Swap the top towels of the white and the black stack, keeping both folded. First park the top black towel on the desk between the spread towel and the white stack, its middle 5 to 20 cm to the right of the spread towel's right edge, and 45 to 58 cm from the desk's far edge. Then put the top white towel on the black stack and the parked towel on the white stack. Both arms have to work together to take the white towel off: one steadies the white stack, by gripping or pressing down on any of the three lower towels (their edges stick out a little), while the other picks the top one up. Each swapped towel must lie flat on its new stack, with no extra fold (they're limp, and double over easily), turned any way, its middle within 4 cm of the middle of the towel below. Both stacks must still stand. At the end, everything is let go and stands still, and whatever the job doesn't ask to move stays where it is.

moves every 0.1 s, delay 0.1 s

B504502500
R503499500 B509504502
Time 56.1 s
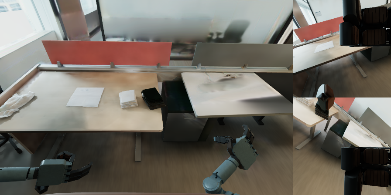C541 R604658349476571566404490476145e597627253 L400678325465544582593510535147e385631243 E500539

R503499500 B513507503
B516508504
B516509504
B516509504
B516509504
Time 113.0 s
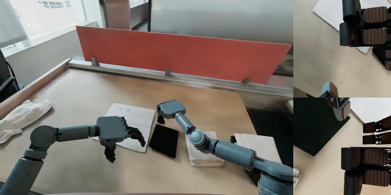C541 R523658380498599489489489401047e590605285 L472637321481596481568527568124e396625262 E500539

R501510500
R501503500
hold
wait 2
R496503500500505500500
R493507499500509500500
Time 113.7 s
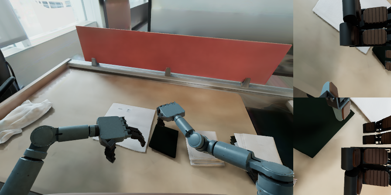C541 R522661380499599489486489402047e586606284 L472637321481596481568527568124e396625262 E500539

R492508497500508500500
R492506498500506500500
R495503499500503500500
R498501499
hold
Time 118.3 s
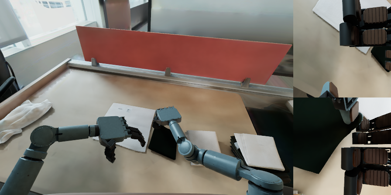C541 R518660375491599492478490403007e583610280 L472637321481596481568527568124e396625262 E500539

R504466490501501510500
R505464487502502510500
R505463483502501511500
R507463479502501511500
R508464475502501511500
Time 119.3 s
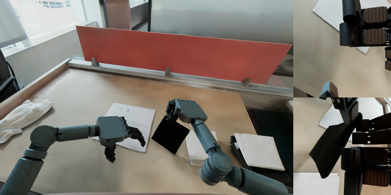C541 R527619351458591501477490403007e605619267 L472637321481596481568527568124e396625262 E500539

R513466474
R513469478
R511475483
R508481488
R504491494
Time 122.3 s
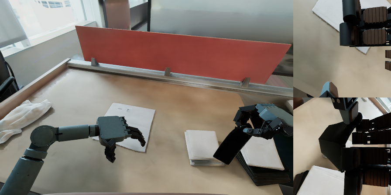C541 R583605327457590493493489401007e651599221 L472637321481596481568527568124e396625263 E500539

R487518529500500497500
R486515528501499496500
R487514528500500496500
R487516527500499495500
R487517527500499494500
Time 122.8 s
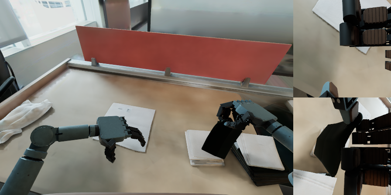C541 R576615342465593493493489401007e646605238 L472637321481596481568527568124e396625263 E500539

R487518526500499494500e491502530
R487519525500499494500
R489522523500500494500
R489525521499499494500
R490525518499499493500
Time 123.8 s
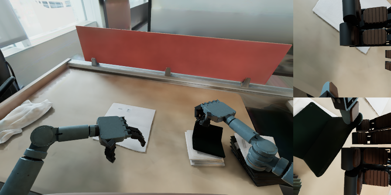C541 R566641363490599490492490401007e630612258 L472637321481596481568527568124e396625263 E500539

R497522505500499496500
R497523504499500496500
R497523503499500496500e486508501
R498520503500499496500
R500511502500499497500
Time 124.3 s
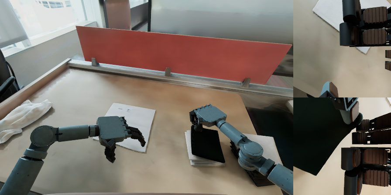C541 R565653365499600490493490401007e623617259 L472637321481596481568527568124e396625263 E500539

R499503500
R499497502500500500525
R500494504500500500525
R501492504500500500529
R501490505500500500520
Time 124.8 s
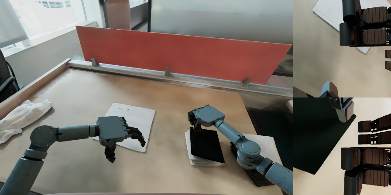C541 R565652366498599489493489401038e623616260 L472637321481596481568527568124e396625263 E500539

R501494503500500499508
hold
hold
hold
hold
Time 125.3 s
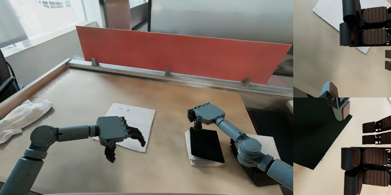C541 R565650367499599489493489401045e627612264 L472637321481596481568527568124e396625263 E500539

hold
R500489500
R500478500
R502467498
R504460496
R511459490
R516460484
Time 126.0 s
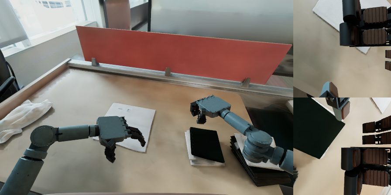C541 R568630363499599489493489401046e638599267 L472637321481596481568527568124e396625263 E500539

R517467483
R516473484
R512481489
R508488493
R504494496
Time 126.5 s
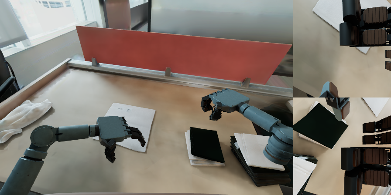C541 R574619357499599489493489401046e646591264 L472637321481596481568527568124e396625263 E500539

hold
hold
hold
hold
hold
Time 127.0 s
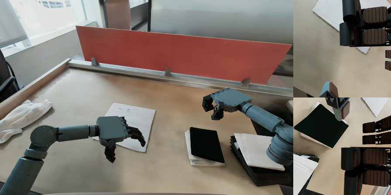C541 R574619357499599489493489401046e647590264 L472637321481596481568527568124e396625263 E500539

hold
hold
hold
hold
hold
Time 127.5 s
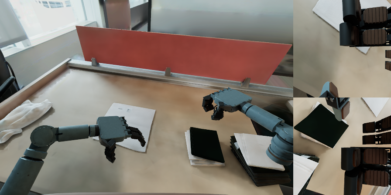C541 R574619357499599489493489401046e647590264 L472637321481596481568527568124e396625263 E500539

hold
hold
hold
hold
hold
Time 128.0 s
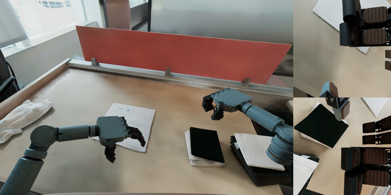C541 R574619357499599489493489401046e647590264 L472637321481596481568527568124e396625263 E500539

done
